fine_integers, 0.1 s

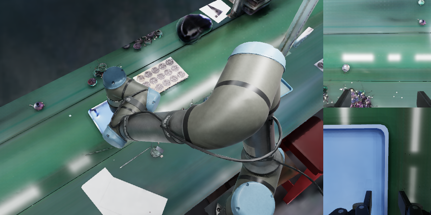R 551 -182 43, 3 0 -100, -100 0 -3, 40. L 380 376 443, 50 0 -87, -2 -100 -1, 88. Camera 35 -21 1023, 41 -29 -86, -57 -82 0
55130,-18172,4296,-22065,22065,-406,3984,37993,37580,44320,-30340,281,-8114,8753

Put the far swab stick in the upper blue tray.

56241,-18173,5668,-22028,22026,-429,4017,37993,37579,44324,-30339,281,-8115,8760
